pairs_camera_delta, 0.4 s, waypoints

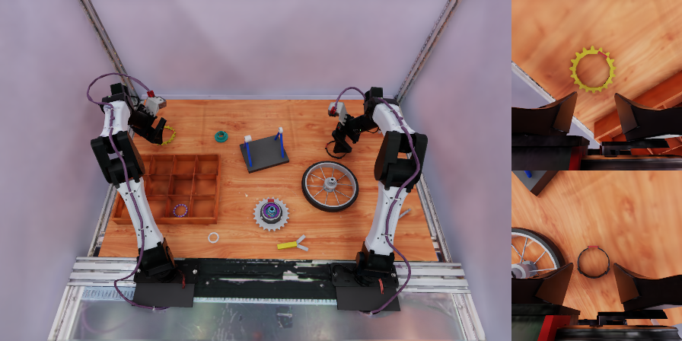R 314 -112 1090, -58 21 79, 38 -78 49, 85. L -402 -138 1128, 32 12 94, 79 51 -34, 81. Camera 936, -2 -51 -86

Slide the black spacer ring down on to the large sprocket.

R: position x=+1 y=+15 z=+20 rotation rx=-0.2 ry=+0.5 rz=+0.3 grip=+1 | L: position x=+0 y=+0 z=+0 rotation rx=+0.0 ry=+0.1 rz=+0.0
